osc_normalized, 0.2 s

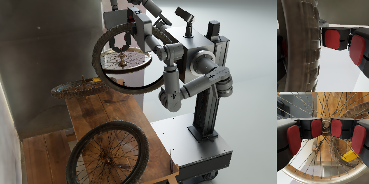R 345 -305 362, -1 40 -91, 100 -1 -1, 3. L 370 -49 714, 1 -100 7, 2 7 100, 1. Camera 866 1477 1285, -28 -78 -56, -94 34 0

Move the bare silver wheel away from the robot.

[0.000, 0.000, 0.000, 0.000, 0.000, 0.000, 1.00, -0.085, -0.020, 0.147, -0.011, 0.006, -0.007, 1.00]
